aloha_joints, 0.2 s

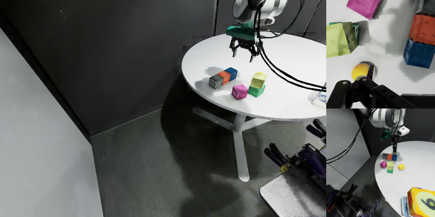R joints 2 49 -14 -87 14 133 57, 693 -115 144, -2 1 -100, 95 30 -1, 88. Camera 134 551 614, 67 -23 -70, -43 -90 -11
[0.036, 0.850, -0.244, -1.525, 0.243, 2.316, 0.992, 1.00]

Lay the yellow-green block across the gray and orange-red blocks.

[0.048, 0.696, -0.238, -1.821, 0.233, 2.475, 0.872, 1.00]
